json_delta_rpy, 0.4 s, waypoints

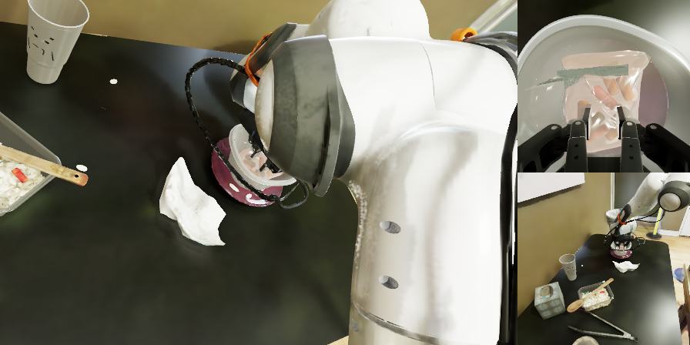R 584 -338 52, 2 -13 -99, -94 -35 3, 32. Camera 149 251 720, 42 -60 -68, -31 -80 51

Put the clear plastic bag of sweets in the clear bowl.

{"arm": {"position": {"x": 5.2, "y": -3.0, "z": -3.1}, "rotation": {"roll": 0.1, "pitch": -1.4, "yaw": 1.0}, "grip": 0.00}}
